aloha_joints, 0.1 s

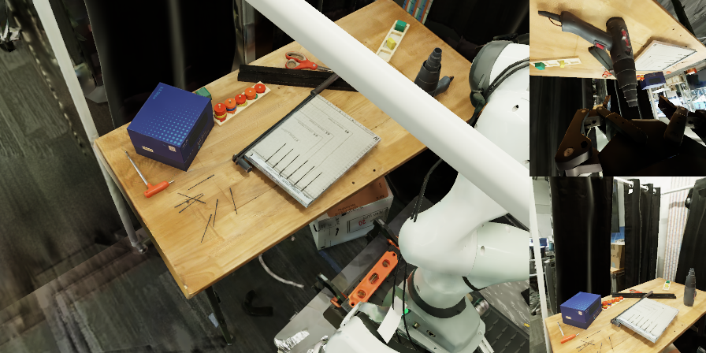R joints -52 27 -32 -99 62 84 -121, 315 -514 266, 71 44 -56, -42 89 18, 81. Camera -41 552 1234, 40 -36 -84, -67 -74 -1
[-0.908, 0.475, -0.558, -1.723, 1.091, 1.474, -2.117, 1.00]

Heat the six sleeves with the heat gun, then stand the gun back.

[-1.057, 0.610, -0.467, -1.781, 1.316, 1.353, -2.428, 1.00]
